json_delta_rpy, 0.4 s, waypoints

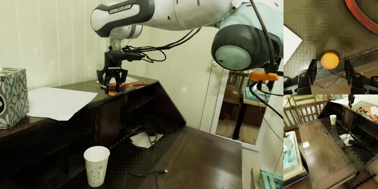R 720 -44 278, -2 -1 -100, -40 -91 1, 50. Camera 282 568 495, 41 -86 -28, -88 -46 10

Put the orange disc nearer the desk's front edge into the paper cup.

{"arm": {"position": {"x": 2.1, "y": -0.6, "z": -5.5}, "rotation": {"roll": 0.3, "pitch": -1.3, "yaw": 1.7}}}
